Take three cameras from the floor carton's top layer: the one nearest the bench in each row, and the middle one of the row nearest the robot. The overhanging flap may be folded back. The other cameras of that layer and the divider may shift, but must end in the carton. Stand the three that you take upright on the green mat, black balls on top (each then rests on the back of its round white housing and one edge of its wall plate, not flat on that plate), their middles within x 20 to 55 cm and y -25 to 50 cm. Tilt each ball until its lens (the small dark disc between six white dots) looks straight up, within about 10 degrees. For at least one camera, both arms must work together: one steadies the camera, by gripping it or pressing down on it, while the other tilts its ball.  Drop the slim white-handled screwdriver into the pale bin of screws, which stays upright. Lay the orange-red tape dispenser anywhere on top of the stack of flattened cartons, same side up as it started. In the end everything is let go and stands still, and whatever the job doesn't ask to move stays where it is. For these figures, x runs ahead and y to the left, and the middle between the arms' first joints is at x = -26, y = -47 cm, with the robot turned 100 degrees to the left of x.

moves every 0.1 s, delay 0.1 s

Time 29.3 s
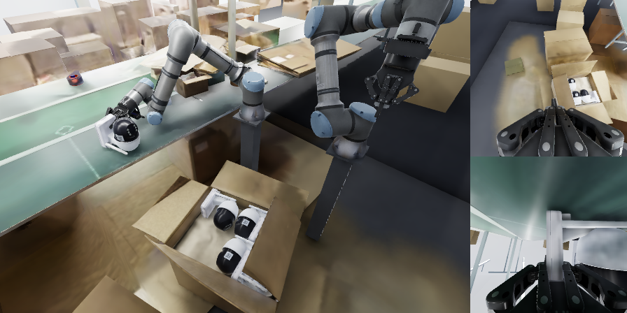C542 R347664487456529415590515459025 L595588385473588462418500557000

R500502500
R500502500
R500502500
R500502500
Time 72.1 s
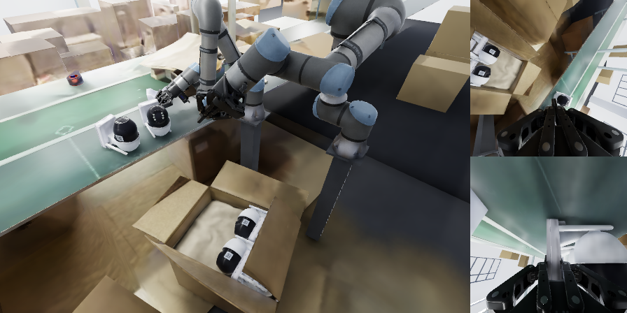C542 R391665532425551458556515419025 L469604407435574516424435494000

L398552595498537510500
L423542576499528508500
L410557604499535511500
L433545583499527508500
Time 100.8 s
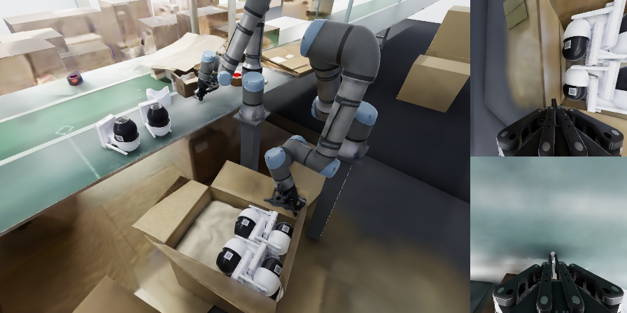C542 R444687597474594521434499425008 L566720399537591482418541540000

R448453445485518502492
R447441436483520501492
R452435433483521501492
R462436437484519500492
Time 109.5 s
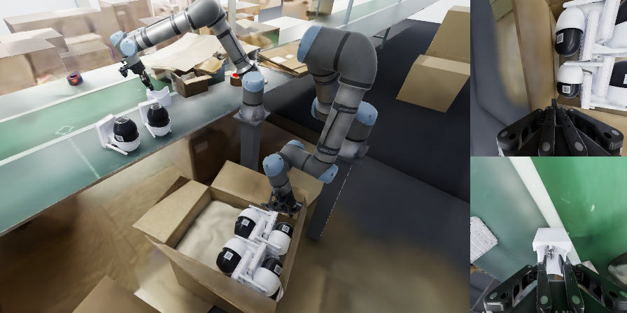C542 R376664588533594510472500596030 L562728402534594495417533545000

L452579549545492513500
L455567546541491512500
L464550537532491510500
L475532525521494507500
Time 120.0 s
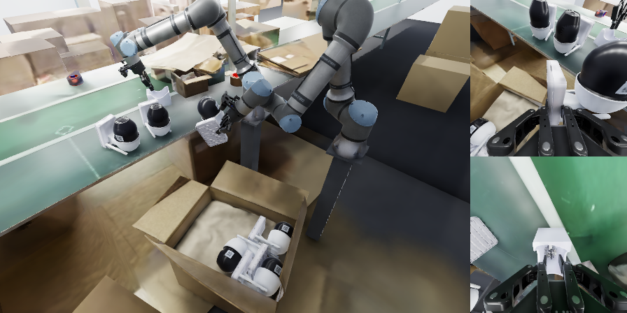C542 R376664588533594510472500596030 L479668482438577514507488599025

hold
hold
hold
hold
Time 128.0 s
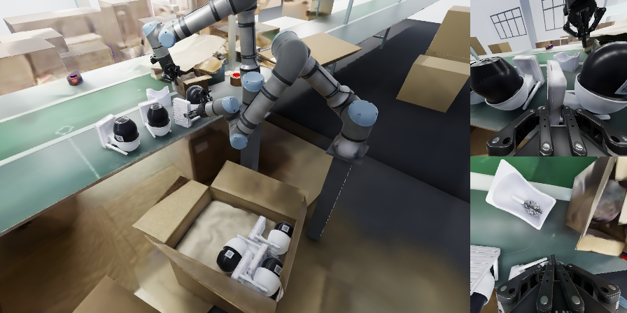C542 R417653579526597503565480573000 L435672527422544544554513583025

R535481494504536509500
R539481493504540510500
R542482492503543510500
R545484492502545510500
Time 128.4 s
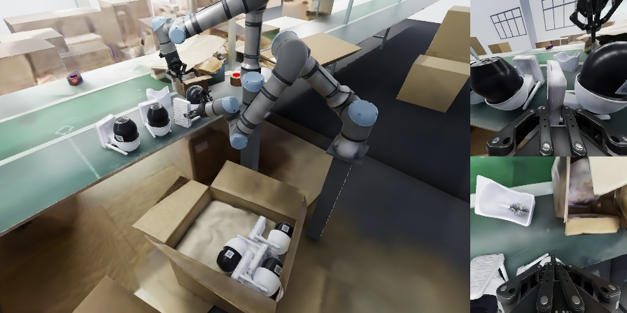C542 R425649578519598500584483551000 L435672527422544544554513583025

R546487492501546510500
R547489492500547509500
R546492492499547509500
R544495492498546508500
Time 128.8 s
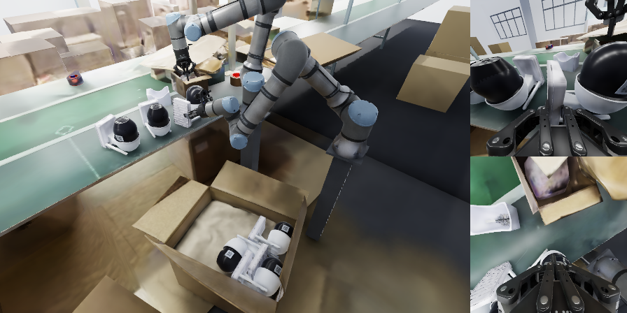C542 R436645576510599496598491515000 L435672527422544544554513583025

R542498492497545508500
R539500492497542507500
R535502493496538506500
R531503493496534505500
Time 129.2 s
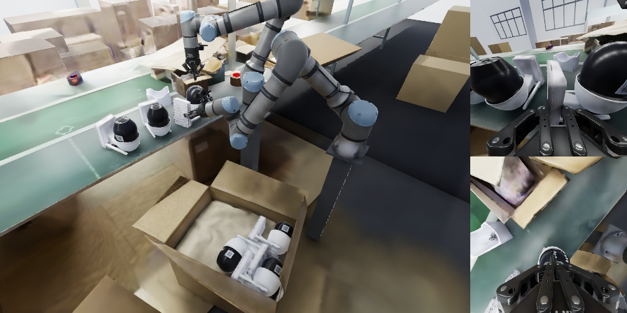C542 R447644574500600492597498474000 L435672527422544544554513583025

R526504494496529504500
R521504495496524503500
R515503497497517502500
R509502498498511501500
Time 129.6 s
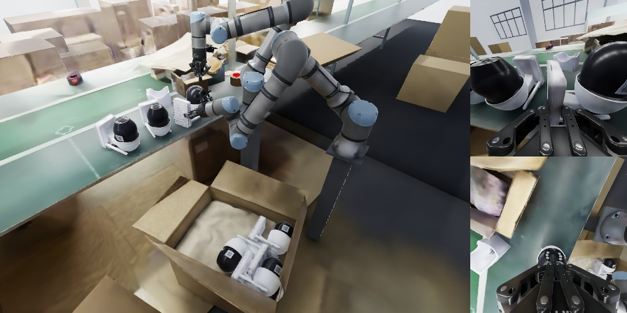C542 R453645572495599490589500454000 L435672527422544544554513583025

R505502499499506501500
R503501500500503500500
hold
hold
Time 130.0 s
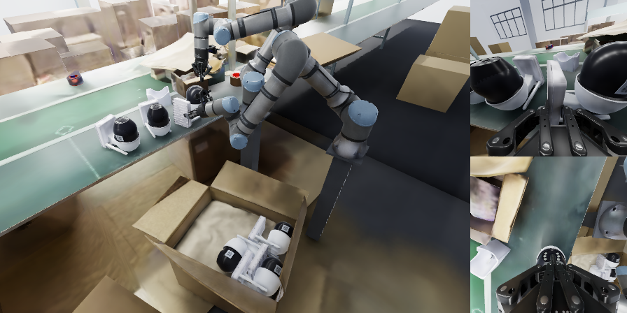C542 R454645572493599489586500448000 L435672527422544544554513583025

hold
hold
R499506499
R498512497
R497517496
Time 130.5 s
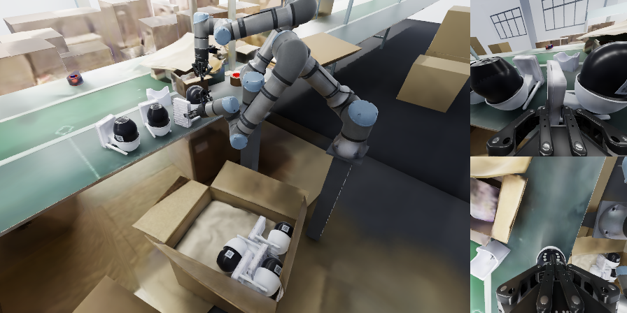C542 R455646572494599489585500448000 L435672527422544544554513583025

R496520495
R495520493
R494519491
R493512490
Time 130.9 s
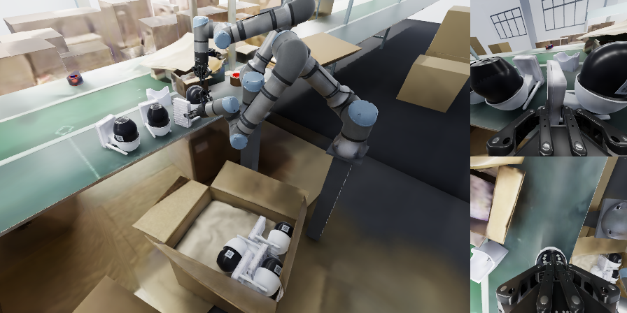C542 R454650571494599489585500448000 L435672527422544544554513583025

R493506489
R493499490501500499500
R493494491502500499500
R493491491503500498500
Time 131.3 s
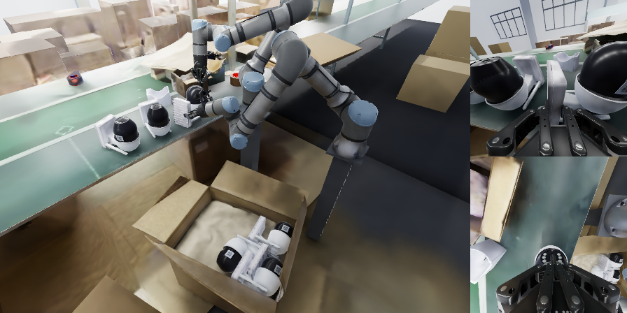C542 R452652568494599490585500448000 L435672527422544544554513583025

R493489491503500498500
R493489490503500498500
R493489490503500499500
R493490489503500499500
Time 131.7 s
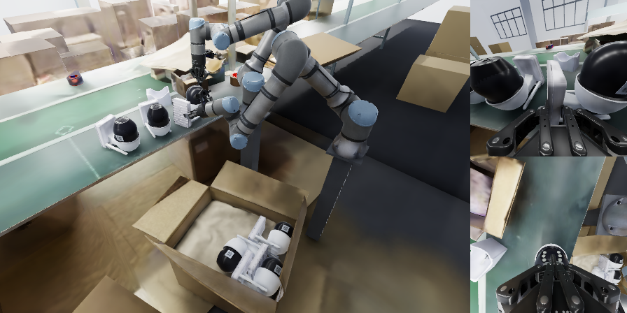C542 R451650567496600493585500448000 L435672527422544544554513583025

R492490489503500498500
R492491488503500498500
R492492488503500498500
R492493488503500498500
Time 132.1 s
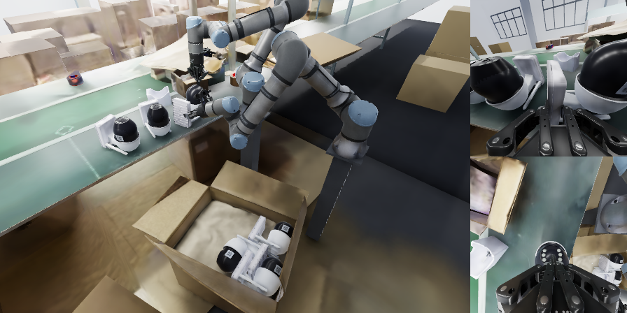C542 R450648564497600495585500448000 L435672527422544544554513583025

R491494487503500498500
R491495487504500498500
R491496487504500498500
R491498488504499498500
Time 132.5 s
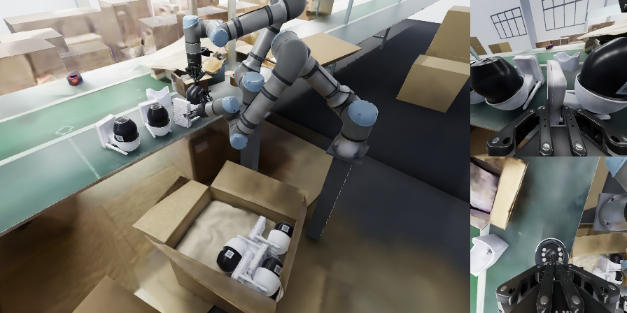C542 R448646561499600498585500448000 L435672527422544544554513583025

R492499488503499498500
R493499491503499499500
R494500491
R494501492502500499500
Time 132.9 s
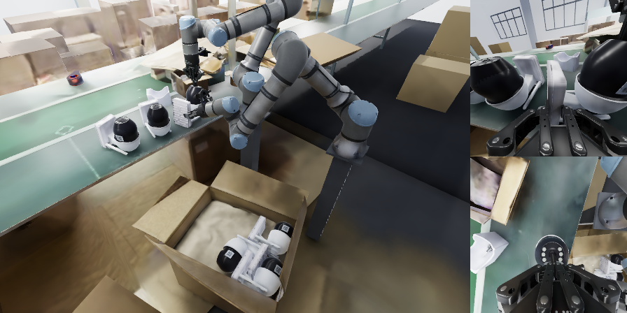C542 R446646558501600501585500448000 L435672527422544544554513583025

R495501493502500499500
R496501494
R496501495502500499500
R496502495
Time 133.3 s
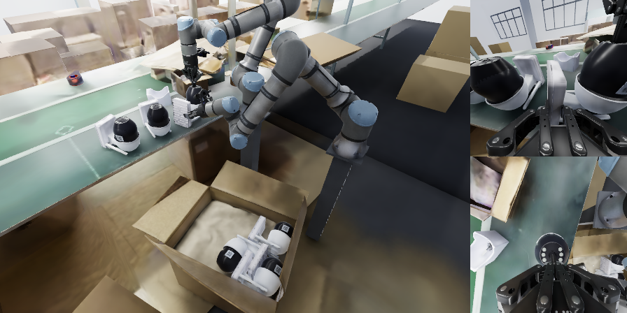C542 R445646557501600502585500448000 L435672527422544544554513583025

R496502495502500499500
R496502495
R497501497
R498501498
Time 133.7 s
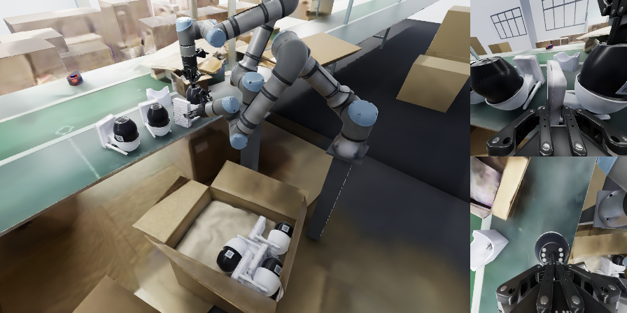C542 R444646555502600503585500448000 L435672527422544544554513583025

hold
R499494500
R499488500
R499488500
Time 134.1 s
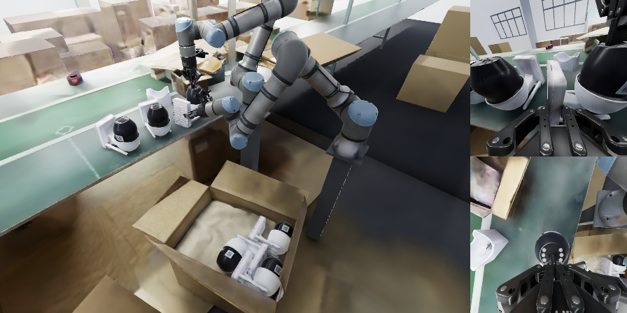C542 R444646555502600504585500448000 L435672527422544544554513583025

R499490499
R499493499
R499496500
R499498500
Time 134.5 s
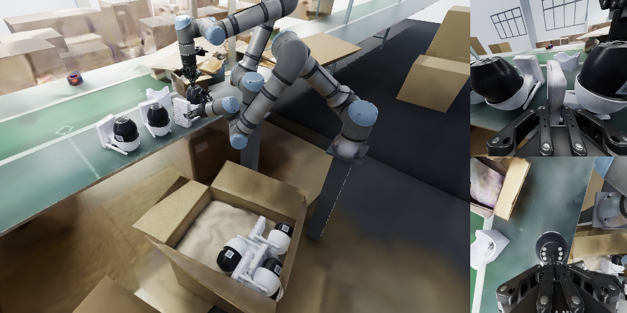C542 R444644555503600504585500448000 L435672527422544544554513583025

R499498500
hold
hold
hold
hold
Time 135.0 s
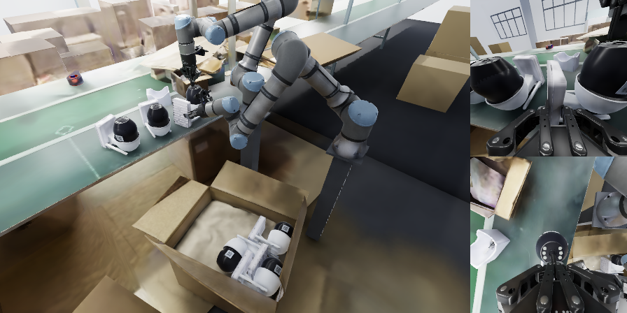C542 R444644555502600504585500448000 L435672527422544544554513583025

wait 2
R500501500500500499540 L500501500500501500519
R500501500500500499540 L500501500500501500519
R500501500500500499540 L500501500500501500519
R500501500500500500540 L501501500500500500519
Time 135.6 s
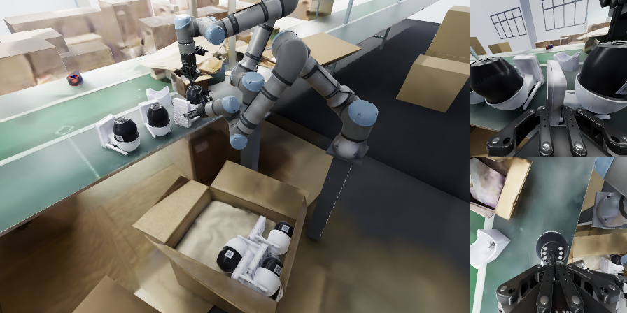C542 R444644555503600504585500448003 L435672527422544544554513583025

R500500500500500500540 L501501500500500500519
R500500500500500500540 L500499499500500500505
R500500500500500500540
R500500500500500500540
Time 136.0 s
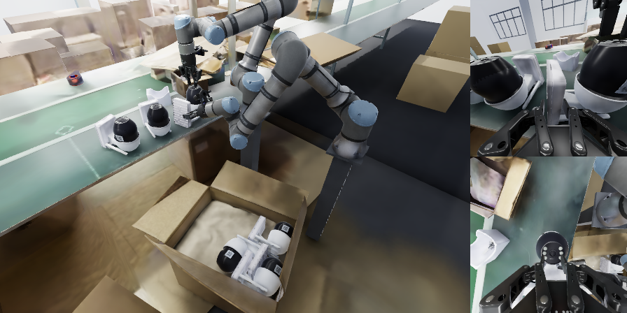C542 R444644555503600504585500448041 L435673527422544545555513583044

R500500500500500500540
R500500500500500500534
R500500500500500500519
R500500500500500500508
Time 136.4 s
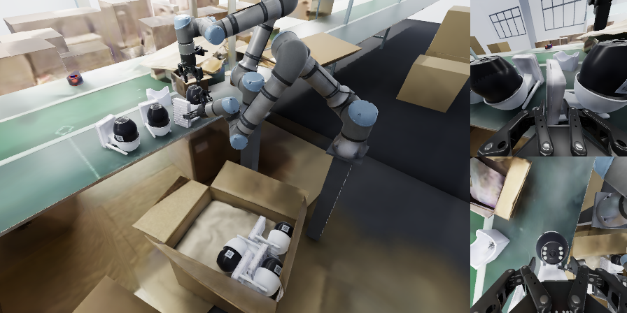C542 R444644555503600504585500448080 L435673527422544545555512583044

R500500500500500500507
hold
hold
hold
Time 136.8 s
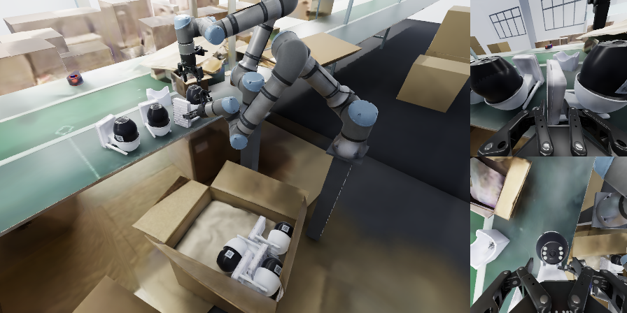C542 R444644555503600504585500448087 L435673527422544545555513583044

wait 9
L505488499
L516461496
L529437493
L533431492
L528445493
L519464495
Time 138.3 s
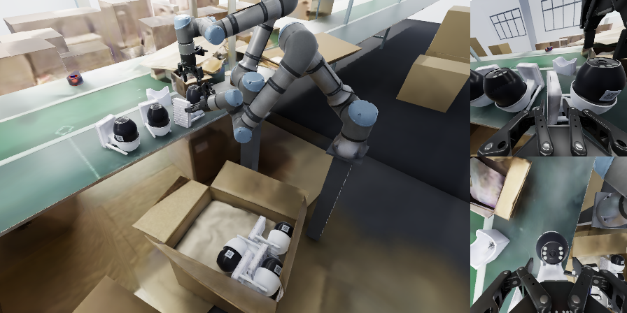C542 R444644555503600504585500448087 L440661526422544545555513583044

L511480497
L506491499
L503496499
L502498500
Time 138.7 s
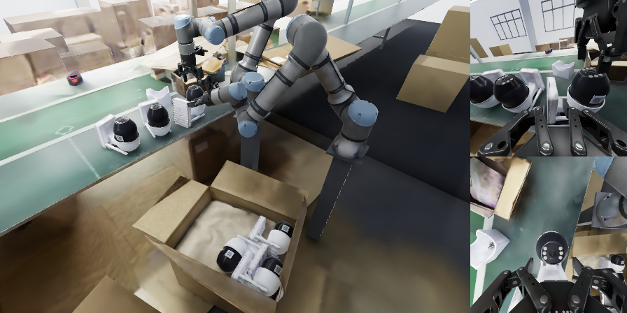C542 R444644555503600504585500448087 L443654525422544545555513583044

hold
hold
hold
hold
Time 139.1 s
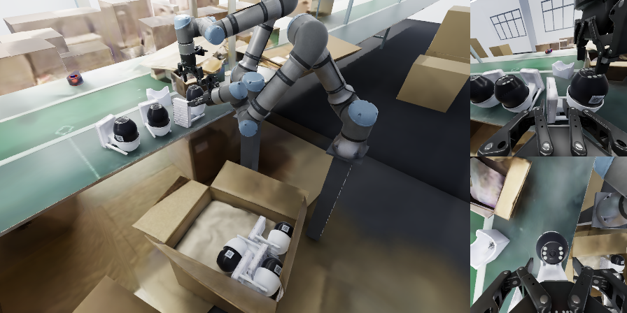C542 R444644555503600504585500448087 L444654525422544545555513583044

hold
L500490485500497500500
L504464448500491500500
L514433403500484500500
L514438409500485500500
L528422385500481500500
L525442414500486500500
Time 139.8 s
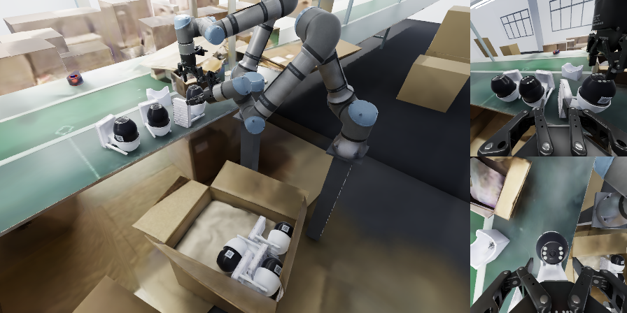C542 R444644555503600504585500448087 L445642508418544537547513588044

L534438406501484500500
L534448420501486500500
L527461441501489500500
L519475461500493500500
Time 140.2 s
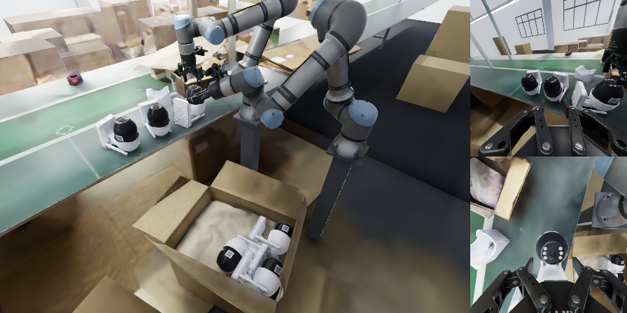C542 R444644555503600504585500448087 L453626484414544525534512593044

L511487479500496500500
L505494490
L502497495
L501499498
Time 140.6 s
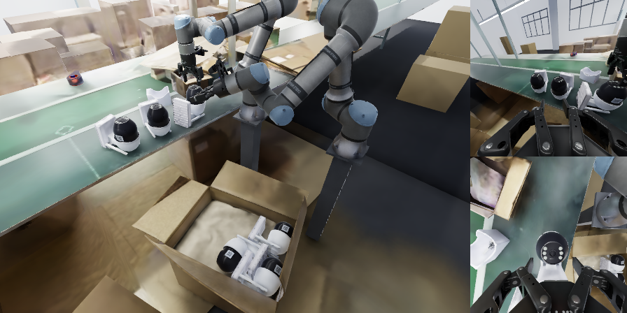C542 R444644555503600504585500448087 L456623479413544523531512594044

hold
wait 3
R501499505500502500500
R503497518501507501500
R507494538501515501500
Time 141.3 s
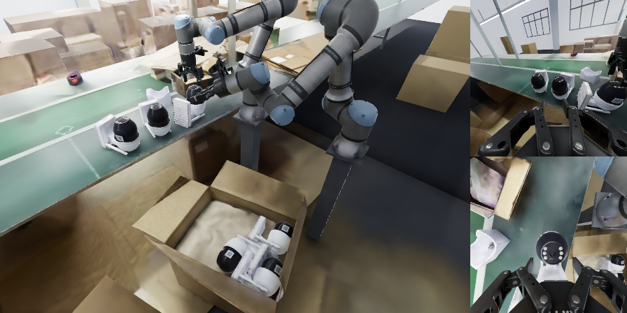C542 R444644555503600504585500448087 L456622478413544522530512594044

R514489561502524502500
R523486583502533502500
R535482599502540502500
R549480608503546502500
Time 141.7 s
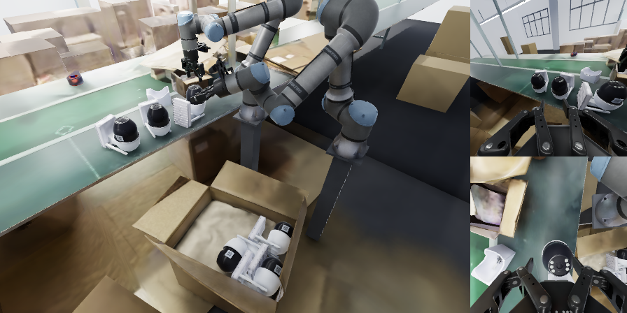C542 R447642568503600505575501434087 L456622478413544522530512594044

R563479610503549502500
R553484584503538502500
R561484578503538502500
R565484569503536502500
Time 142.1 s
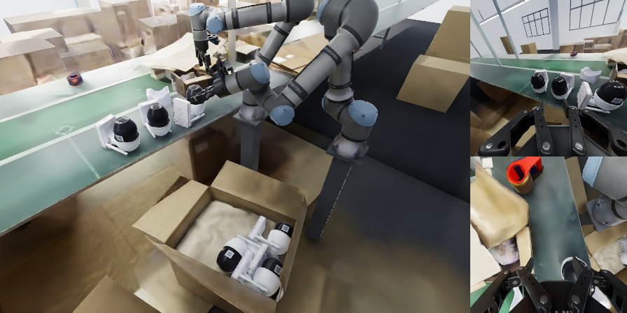C542 R460637595503600506543504410087 L456623478413544522530512594044

R568485564503536501500
R565486555502533501500
R553489541502526501500
R537492526501517501500
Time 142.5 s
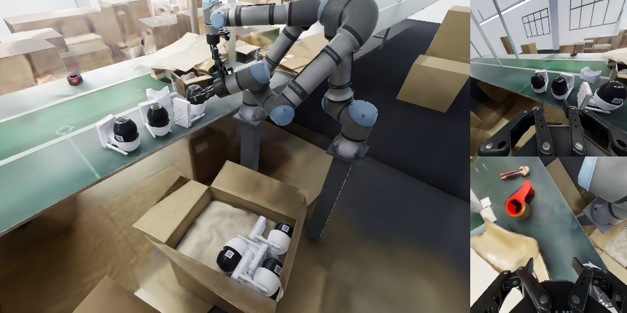C542 R474634608504600507518506402087 L456623478413544522530512594044

R522495515501510500500
R512497507501505500500
R505498503
R502499501
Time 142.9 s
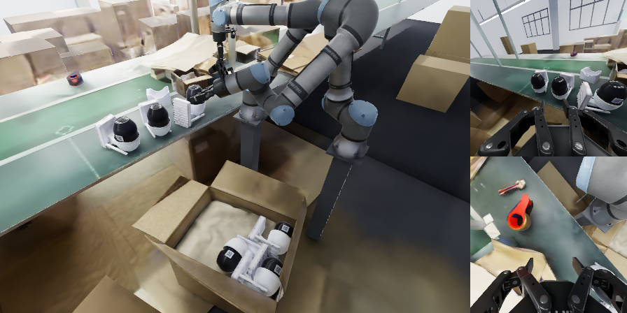C542 R481633613504600507507507401087 L456623478413544522530512594044

hold
hold
hold
hold
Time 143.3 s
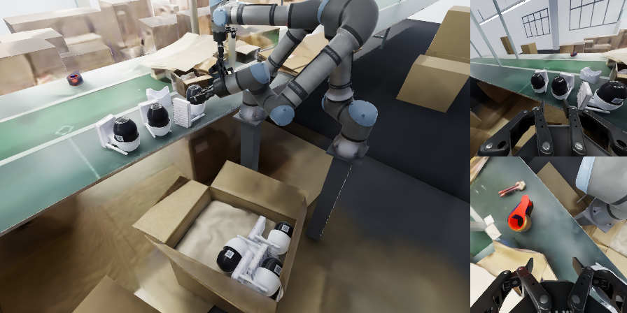C542 R481632613504600508507508401087 L456623478413544522530512594044

R501502503499502500500
R504507513499506500500
R511514527498512501500
R520523544497519502500
R532532559497526502500
R547542570496531503500
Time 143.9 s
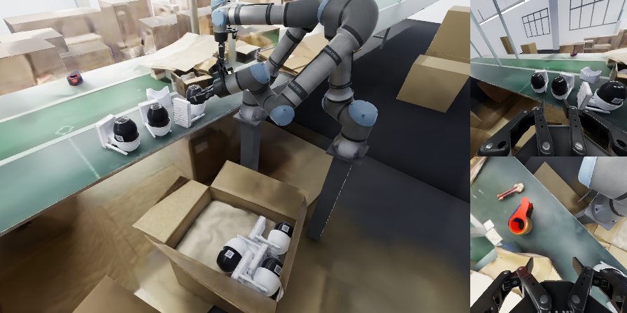C542 R484635619504600506498507400087 L456623478413544522530512594044

R562549576496535503500
R576554576497537504500
R586555571497536504500
R588553561498534504500
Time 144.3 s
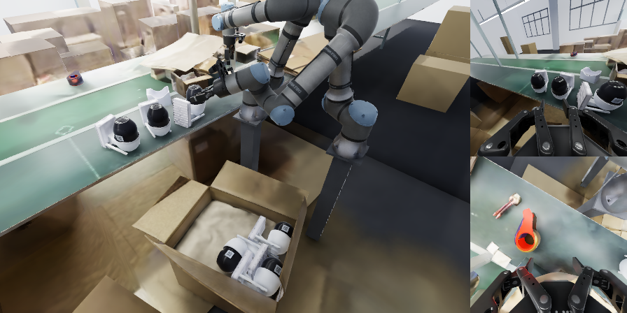C542 R497645636503600503470503405087 L456623478413544522530512594044

R582547547498529503500
R566536533498522503500
R545525520499514502500
R527515510499508501500
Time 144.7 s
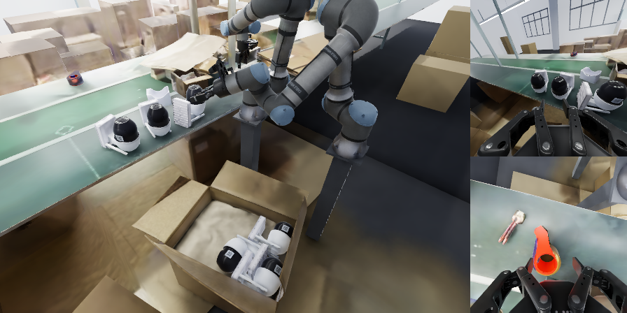C542 R517657650500600500446501416087 L456623478413544522530512594044

R514509505500504501500
R507505502
R503503500
R502502500
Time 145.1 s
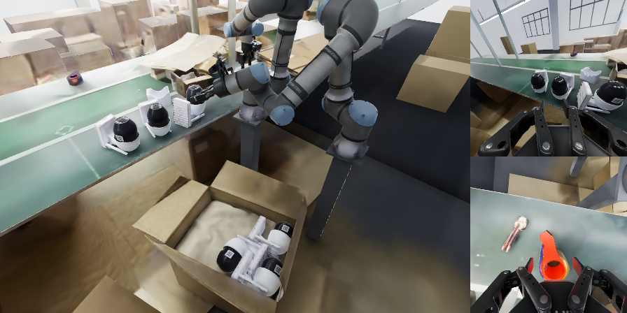C542 R521659651500600500443500418087 L456623478413544522530512594044

hold
hold
hold
hold
